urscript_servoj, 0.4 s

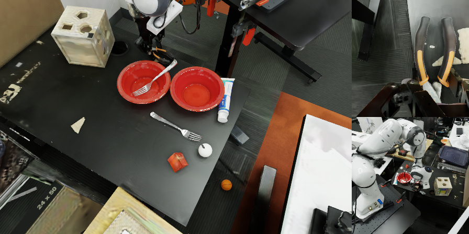R joints -14 54 2 -123 46 171 17, 421 -106 15, -6 17 -98, 97 23 -2, 44. Camera 766 409 653, -30 -35 -89, -76 66 0
servoj([-0.2428, 0.9495, 0.0363, -2.1534, 0.8031, 2.9763, 0.3049])
rq_move(126)

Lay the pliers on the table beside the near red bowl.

servoj([-0.2526, 0.9615, 0.0508, -2.1336, 0.8131, 2.9923, 0.2939])
rq_move(243)
